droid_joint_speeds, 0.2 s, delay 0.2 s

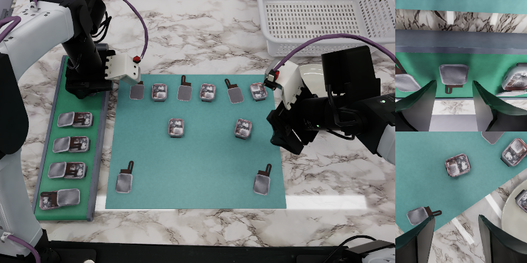R joints 16 76 51 -33 -24 -34, 277 -170 112, 34 53 -78, 84 -55 -1, 59. L joints -9 124 97 -64 1 77, 404 279 43, -2 0 -100, -100 -7 2, 49. Camera 7 3 704, 40 0 -92, 2 -100 1

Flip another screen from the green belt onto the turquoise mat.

[0.00, 0.00, 0.00, 0.00, 0.00, 0.00, 0.33, 0.00, -0.01, -0.02, 0.01, 0.00, 0.00, 0.46]
